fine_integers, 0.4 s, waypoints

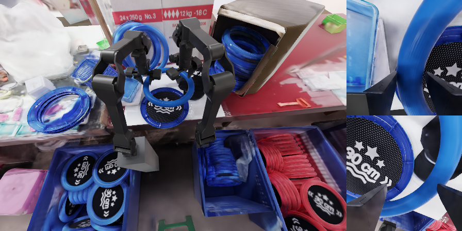R 311 -128 166, -2 -1 -100, 46 -89 0, 69. L 353 84 118, -3 2 -100, -20 -98 -2, 35. Camera -151 -10 624, 47 -7 -88, -12 -99 1
31125,-12836,16595,30438,7449,-429,6883,35271,8372,11803,-31045,3171,442,3518

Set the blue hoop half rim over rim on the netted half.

31126,-12835,16595,30438,7449,-429,7012,24658,9498,8928,-30816,-4120,356,0
